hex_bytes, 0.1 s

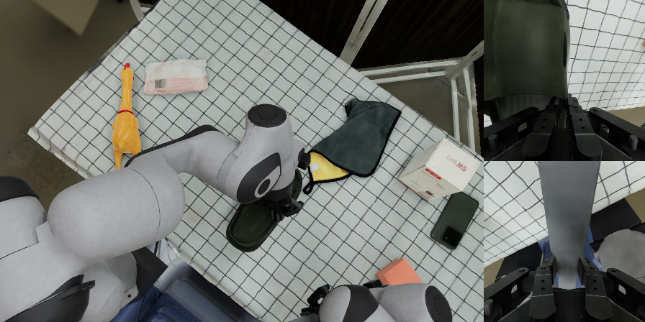R 148 1046 -127, -50 85 -16, 31 1 -95, 25. L 83 1071 104, 12 89 -44, 84 -33 -44, 6. Camera 1237, 0 98 21, 100 0 0

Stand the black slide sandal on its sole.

89880F9067E68077CDFEA7E67B98B389294A876FFF
